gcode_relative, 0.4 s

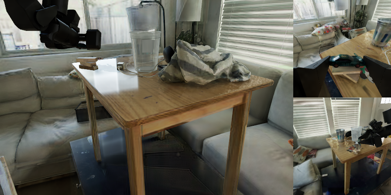R 417 245 93, 71 59 -38, 63 -77 -1, 66. Camera 108 -440 182, 62 68 -39, 74 -68 -1

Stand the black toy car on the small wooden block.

G91 G1 X0.4 Y-0.1 Z-6.2 A4.3 B-5.3 C0.5 S26.1
